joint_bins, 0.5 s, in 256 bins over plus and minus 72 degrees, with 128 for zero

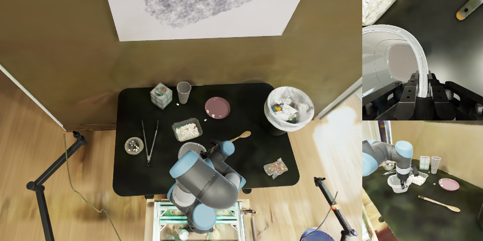R joints -222 -86 147 -144 -74 -28, 350 -41 91, 9 30 -95, -25 -92 -31, 11. Camera -86 140 1496, 45 -2 -89, 0 -100 2

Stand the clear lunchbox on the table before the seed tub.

128 128 128 128 128 128 0
